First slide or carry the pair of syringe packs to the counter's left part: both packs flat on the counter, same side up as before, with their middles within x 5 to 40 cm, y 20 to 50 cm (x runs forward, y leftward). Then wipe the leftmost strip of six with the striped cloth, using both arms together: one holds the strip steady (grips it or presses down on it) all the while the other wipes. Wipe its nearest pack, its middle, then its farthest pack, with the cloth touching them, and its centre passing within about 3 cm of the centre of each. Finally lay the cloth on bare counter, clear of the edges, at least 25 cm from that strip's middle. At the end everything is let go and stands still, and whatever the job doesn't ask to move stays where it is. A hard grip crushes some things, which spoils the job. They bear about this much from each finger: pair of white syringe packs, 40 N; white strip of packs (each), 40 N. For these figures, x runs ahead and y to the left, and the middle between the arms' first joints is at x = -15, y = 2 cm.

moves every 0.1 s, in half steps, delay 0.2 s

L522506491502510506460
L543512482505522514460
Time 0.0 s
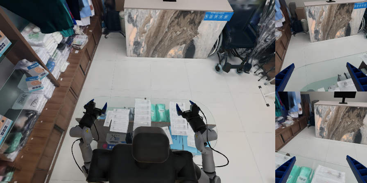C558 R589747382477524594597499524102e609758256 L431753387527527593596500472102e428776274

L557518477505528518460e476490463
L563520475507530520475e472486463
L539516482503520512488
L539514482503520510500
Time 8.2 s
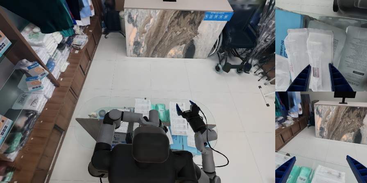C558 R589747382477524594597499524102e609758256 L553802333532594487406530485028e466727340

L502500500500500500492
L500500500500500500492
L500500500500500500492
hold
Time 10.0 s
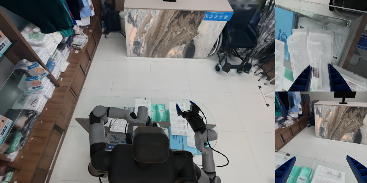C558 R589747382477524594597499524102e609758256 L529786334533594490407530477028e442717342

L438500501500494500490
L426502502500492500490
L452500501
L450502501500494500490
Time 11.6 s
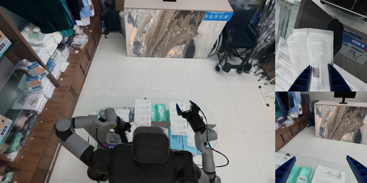C558 R589747382477524594597499524102e609758256 L481786335534594496412531463028e398708316

L436502500500492500490
L424504500500492502490
L450502499
L448502499498492500490
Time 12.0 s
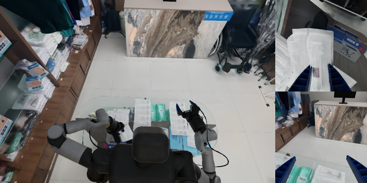C558 R589747382477524594597499524102e609758256 L469786335535594498414531459028e391704305

L438502501500492500490
L422504502500490502490
L448502499498492500490
L446504499498492500490
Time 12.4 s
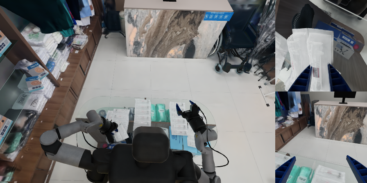C558 R589747382477524594597499524102e609758256 L458786336535594499416531456027e388697295

L436502500500494500490
L422504500498490502490
L446504499498492502490
L446504499498492502490
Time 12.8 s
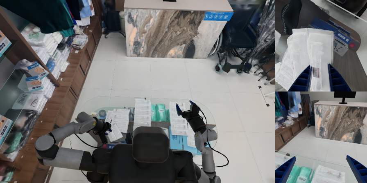C558 R589747382477524594597499524102e609758256 L445786336535594500418531452027e388691287

L436502500500492500490
L424502502500490500490
L448502499498492500490
L446504499498492502490
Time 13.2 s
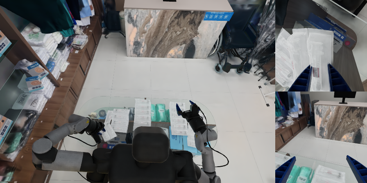C558 R589747382477524594597499524102e609758256 L433787336535594502420531449027e388687282

L436504498498494500490
L422502498498492500490
L448502497498494500490
L448510497498492502490
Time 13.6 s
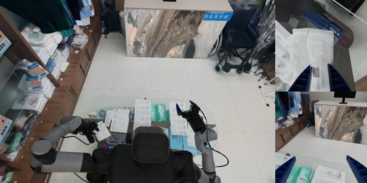C558 R589747382477524594597499524102e609758256 L421787337535594504422531445027e389686280

L440518495498492500490
L432520496498490500490
L462514496498494500490
L484524497
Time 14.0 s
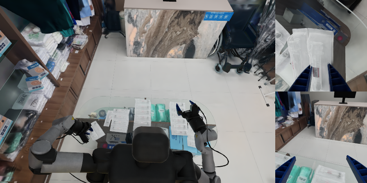C558 R589747382477524594597499524102e609758256 L410789337534594506425531441027e388686279

L492536496
L490538495
L492530496
L492524498
